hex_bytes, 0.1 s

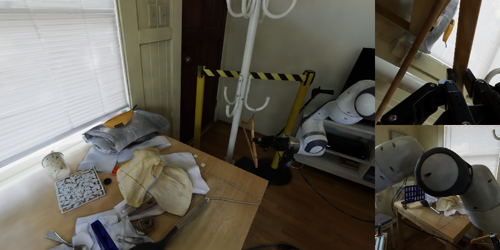R 382 616 842, -99 -2 13, -5 -85 -52, 19. Camera 660, 2 53 85, 100 -3 0

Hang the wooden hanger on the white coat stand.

80580180080180080CFFF
